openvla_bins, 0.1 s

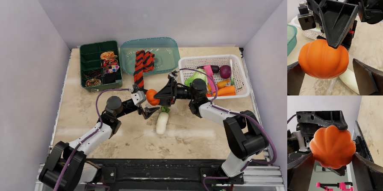R 57 14 769, -100 -6 6, 3 40 91, 70. L 44 19 777, 92 -36 18, 40 84 -37, 86. Camera 921, -2 -38 -92

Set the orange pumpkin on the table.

128 128 128 128 128 128 89 128 128 128 128 128 128 255
